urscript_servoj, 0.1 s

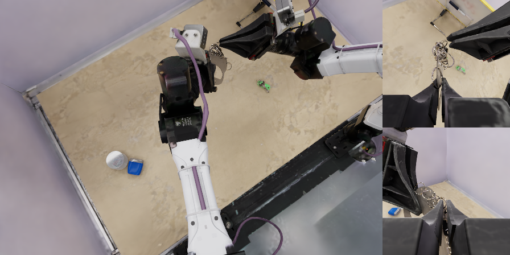R joints 25 99 52 70 -31 13, 404 -14 290, 51 80 31, 84 -54 -1, 6. L joints -22 89 73 -7 34 -9, 380 43 260, 49 -80 -34, -72 -59 36, 5. Camera 159 252 809, 20 -14 -97, -55 -83 0
servoj([0.4320, 1.7353, 0.9053, 1.2285, -0.5445, 0.2222]) # right
rq_move(239) # right
servoj([-0.3907, 1.5539, 1.2730, -0.1261, 0.5851, -0.1514]) # left
rq_move(242) # left

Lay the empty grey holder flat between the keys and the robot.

servoj([0.4351, 1.7329, 0.9057, 1.2380, -0.5333, 0.2185]) # right
rq_move(240) # right
servoj([-0.3925, 1.5585, 1.2705, -0.1362, 0.5843, -0.1539]) # left
rq_move(255) # left
